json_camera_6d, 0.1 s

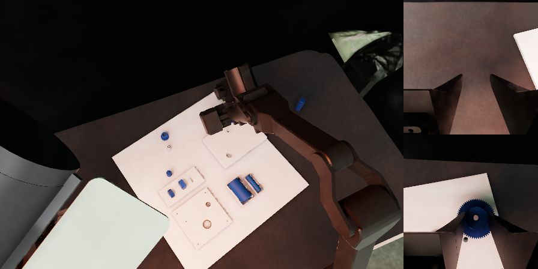R 74 -65 816, -22 -8 97, 91 -39 17, 30. L -319 190 650, -18 -9 98, 93 -33 14, 42. Camera 778, -1 -42 -91
{"right": {"position": [0.074, -0.065, 0.816], "rotation": [-0.362, -0.919, -0.156, 0.906, -0.386, 0.171], "gripper": 0.030}, "left": {"position": [-0.319, 0.190, 0.650], "rotation": [-0.314, -0.939, -0.142, 0.932, -0.333, 0.141], "gripper": 0.042}}

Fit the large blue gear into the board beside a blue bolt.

{"right": {"position": [-0.031, -0.020, 0.795], "rotation": [-0.528, -0.826, -0.197, 0.787, -0.563, 0.252], "gripper": 0.019}, "left": {"position": [-0.319, 0.190, 0.650], "rotation": [-0.314, -0.939, -0.142, 0.932, -0.334, 0.142], "gripper": 0.043}}
